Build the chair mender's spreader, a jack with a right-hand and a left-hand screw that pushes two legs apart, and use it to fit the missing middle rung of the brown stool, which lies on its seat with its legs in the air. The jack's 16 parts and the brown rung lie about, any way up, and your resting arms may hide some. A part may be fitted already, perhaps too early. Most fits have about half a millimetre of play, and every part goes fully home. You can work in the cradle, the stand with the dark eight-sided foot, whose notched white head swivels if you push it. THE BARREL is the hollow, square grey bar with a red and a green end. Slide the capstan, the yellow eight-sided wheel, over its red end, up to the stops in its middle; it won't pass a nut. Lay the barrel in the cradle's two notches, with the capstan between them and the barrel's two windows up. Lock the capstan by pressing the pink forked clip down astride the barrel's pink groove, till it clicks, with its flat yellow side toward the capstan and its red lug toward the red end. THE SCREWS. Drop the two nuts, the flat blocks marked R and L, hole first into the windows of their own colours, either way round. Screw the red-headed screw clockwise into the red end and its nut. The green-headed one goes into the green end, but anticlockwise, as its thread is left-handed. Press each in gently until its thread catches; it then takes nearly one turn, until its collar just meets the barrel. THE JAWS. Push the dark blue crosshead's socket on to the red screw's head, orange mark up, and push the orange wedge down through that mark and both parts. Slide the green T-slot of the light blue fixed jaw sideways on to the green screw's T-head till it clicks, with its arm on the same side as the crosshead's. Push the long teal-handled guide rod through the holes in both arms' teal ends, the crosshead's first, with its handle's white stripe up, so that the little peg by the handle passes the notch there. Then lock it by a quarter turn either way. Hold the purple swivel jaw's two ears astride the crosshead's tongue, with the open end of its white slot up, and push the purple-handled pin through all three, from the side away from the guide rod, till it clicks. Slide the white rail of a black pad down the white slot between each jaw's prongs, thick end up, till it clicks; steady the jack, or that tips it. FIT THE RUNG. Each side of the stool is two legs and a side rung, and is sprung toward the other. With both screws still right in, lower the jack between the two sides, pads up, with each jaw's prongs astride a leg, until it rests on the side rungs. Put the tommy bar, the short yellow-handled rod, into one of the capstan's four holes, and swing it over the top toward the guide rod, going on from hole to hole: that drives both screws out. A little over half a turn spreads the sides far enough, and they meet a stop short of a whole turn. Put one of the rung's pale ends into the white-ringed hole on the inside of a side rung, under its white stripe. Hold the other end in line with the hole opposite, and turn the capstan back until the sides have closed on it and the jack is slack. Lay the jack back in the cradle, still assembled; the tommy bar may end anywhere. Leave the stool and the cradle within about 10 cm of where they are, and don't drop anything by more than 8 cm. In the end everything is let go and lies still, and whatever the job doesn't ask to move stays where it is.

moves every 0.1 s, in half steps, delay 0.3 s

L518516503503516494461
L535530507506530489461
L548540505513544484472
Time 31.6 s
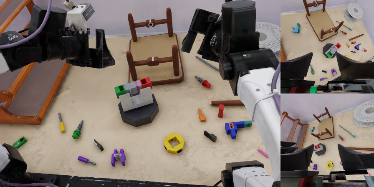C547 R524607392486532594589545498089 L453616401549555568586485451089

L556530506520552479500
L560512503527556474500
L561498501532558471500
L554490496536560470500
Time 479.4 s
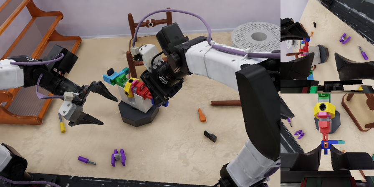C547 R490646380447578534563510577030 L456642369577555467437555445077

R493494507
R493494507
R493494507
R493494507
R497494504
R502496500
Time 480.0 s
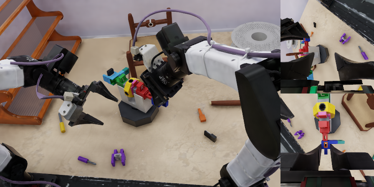C547 R490646380447578533564511576030 L456642369577555467437555445077

R502496498502500500490
R507498495
R512500490
R512500490
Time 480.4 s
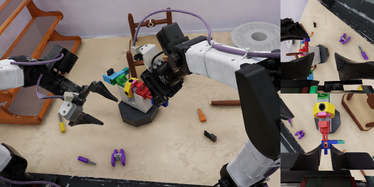C547 R490646380447578533564512576030 L456642369577555467437555445077

R512500490
R512502490
R512502490
R512502490
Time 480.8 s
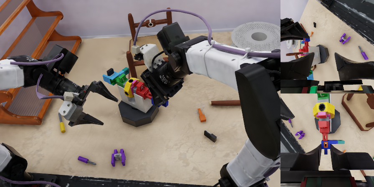C547 R490646380446578533564512576030 L456642369577555467437555445077

R510508488
R508512489495500495490
R508512491495498495490
R505508495497498495490
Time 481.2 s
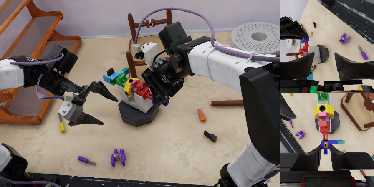C547 R490644380445576535564511576030 L456642369577555467437555445077

R505508495495500495490
R505508495495500495490
R503506496
R502504500
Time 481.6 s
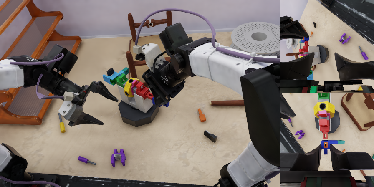C547 R491645380446576535564511576030 L456642369577555467437555445077

R501502504
R499500506
R499496506
R497492508
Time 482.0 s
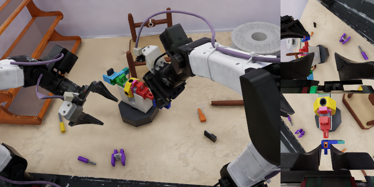C547 R492646378447578533564512576030 L456642369577555467437555445077

R497492506
R497494504
hold
hold
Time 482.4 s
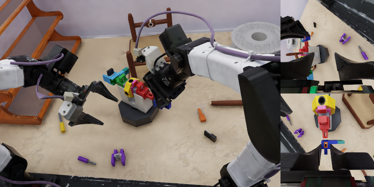C547 R492646379448579533564511576030 L456642369577555467437555445077

hold
R496498499502500500490
R494498501504498501490
R492496501
R491494502506498501490
R489494502506498501490
R489492504508498501490
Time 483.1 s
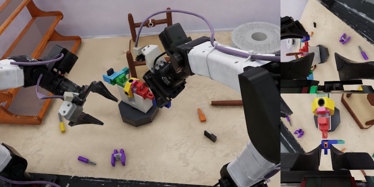C547 R492646379448579533564511576030 L456642369577555467437555445077

R489492504508498501490
R489490506510498502490
R489492504508498501490
R491492502508498501490
